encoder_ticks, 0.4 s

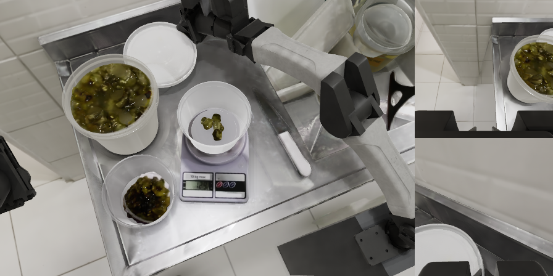R joints 19 154 133 1 -14 -5, 668 -61 74, 79 52 -33, 55 -84 0, 3. L joints 0 74 78 -48 1 1, 331 330 244, 72 -1 -69, -1 -100 0, 21. Camera 84 99 764, 35 -14 -92, -38 -93 0
2267,3800,3565,2060,1894,1996,3,2050,2885,2938,1499,2055,2055,21

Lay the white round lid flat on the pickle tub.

2268,3811,3571,2052,1891,1994,0,2050,2885,2938,1499,2055,2055,21
